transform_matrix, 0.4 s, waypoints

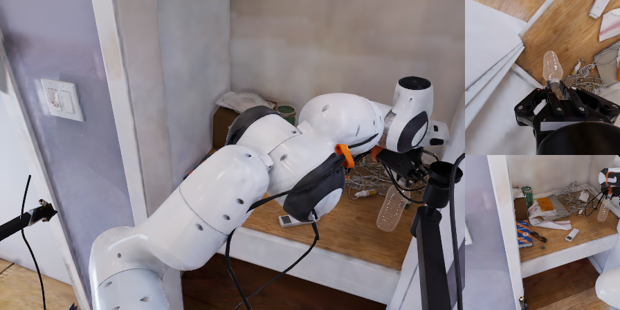R 725 -393 218, 26 -14 -95, 57 82 3, 28. Camera -269 -311 889, 75 35 -56, 43 -90 0
matrix: -0.777 0.573 0.259 0.725 0.555 0.819 -0.144 -0.393 -0.295 0.032 -0.955 0.218; gripper: 0.028

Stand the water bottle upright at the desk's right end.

matrix: -0.780 0.574 0.249 0.734 0.546 0.819 -0.177 -0.397 -0.306 -0.002 -0.952 0.196; gripper: 0.000
